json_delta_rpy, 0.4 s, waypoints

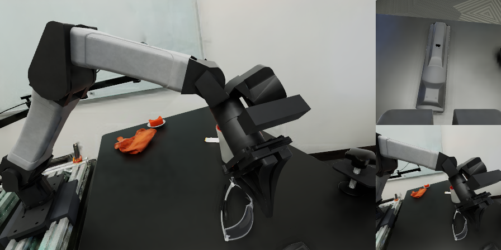R 438 -319 65, -2 -77 -64, -100 -3 6, 0. Camera 277 -488 335, 27 87 -41, 92 -36 -16

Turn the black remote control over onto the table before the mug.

{"arm": {"position": {"x": 3.6, "y": -12.2, "z": 23.1}, "rotation": {"roll": -4.9, "pitch": -4.3, "yaw": -4.0}}}
